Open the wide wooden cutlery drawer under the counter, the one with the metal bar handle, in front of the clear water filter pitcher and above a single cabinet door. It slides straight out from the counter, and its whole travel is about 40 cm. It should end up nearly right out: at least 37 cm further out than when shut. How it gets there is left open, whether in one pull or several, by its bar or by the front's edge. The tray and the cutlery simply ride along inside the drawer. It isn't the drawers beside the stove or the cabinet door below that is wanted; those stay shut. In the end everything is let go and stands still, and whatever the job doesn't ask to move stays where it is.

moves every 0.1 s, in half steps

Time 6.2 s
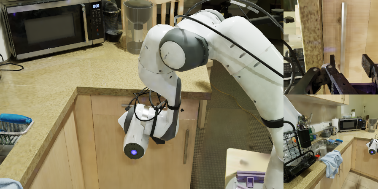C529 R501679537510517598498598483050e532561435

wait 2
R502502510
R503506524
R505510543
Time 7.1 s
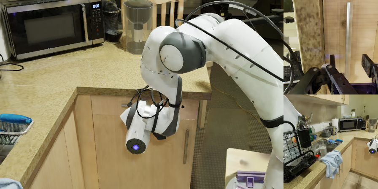C529 R503680548511515598497599485050e534565440

R498520544
R495518536
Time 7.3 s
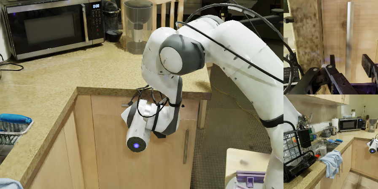C529 R504681551511515598497599485050e534567441

R494516529495498497500
R494512524495498497500
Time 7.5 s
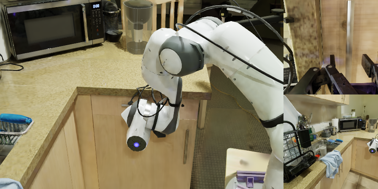C529 R504682553511515598497599485050e534568442

R495512522495498497500
R496512521496498495500
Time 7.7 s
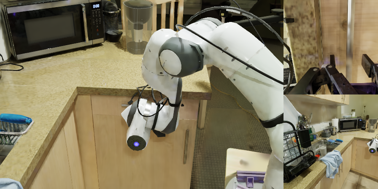C529 R503682554510515598496599485050e534569443

R497510519496498495500
R497510514494498495500
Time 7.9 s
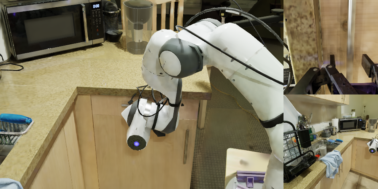C529 R504682555510515598496599486050e534569443

R497510514493498496500
R497510510493498496500
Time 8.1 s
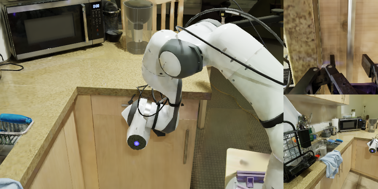C529 R504682556510515598496599486050e534570444

R498508508494498495500
R497508505494498495460
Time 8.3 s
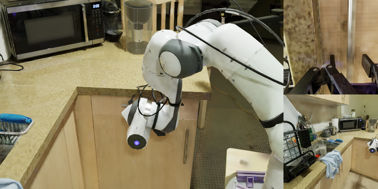C529 R504683557510515598496599485048e534570444

R495508504494498495460
R495508504494498495460
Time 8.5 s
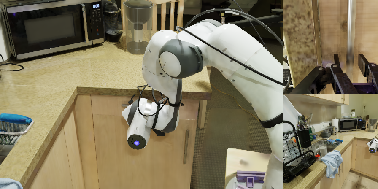C529 R504683557510515598496599485032e534570444

R496506503494498495463
R498504504496498495473
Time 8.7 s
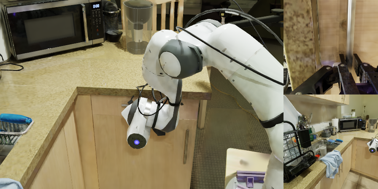C529 R503683557510516598498599484015e534570444

R499502502497498496482
R500500496498498499488
